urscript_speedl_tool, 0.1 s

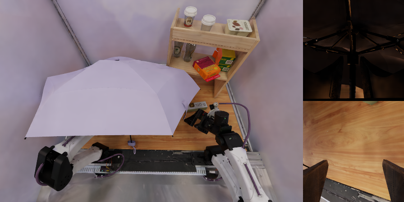R 223 731 288, -42 61 68, 76 65 -11, 90. L -183 512 474, 10 -35 93, 90 -36 -24, 27. Camera 855, -1 86 51, 100 1 0

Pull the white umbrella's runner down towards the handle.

speedl(in_tool([0.000, 0.000, 0.000, 0.00, 0.00, 0.00]), a=5) # right
rq_move(0) # right
speedl(in_tool([-0.011, 0.006, 0.006, 0.00, 0.00, 0.00]), a=5) # left
rq_move(181) # left
